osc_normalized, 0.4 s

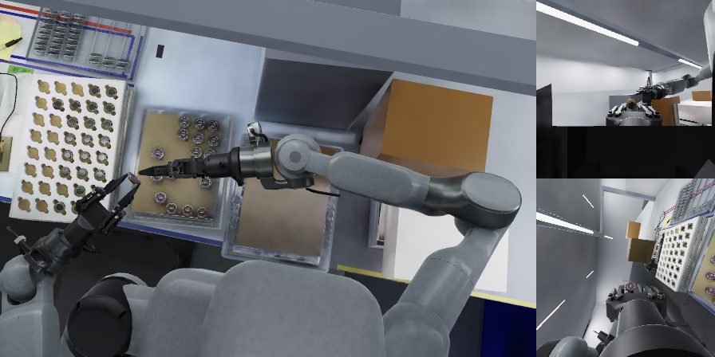R 253 269 369, -27 96 -9, 19 -4 -98, 43. L 229 302 360, 81 -57 14, -57 -82 -7, 31. Camera 114 -4 1320, 18 4 -98, 19 -98 0

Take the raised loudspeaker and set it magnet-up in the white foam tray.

[0.004, -0.157, -0.219, -0.120, -0.334, 0.117, 0.02, 0.140, 0.419, -0.266, 0.373, 0.295, -0.128, 1.00]
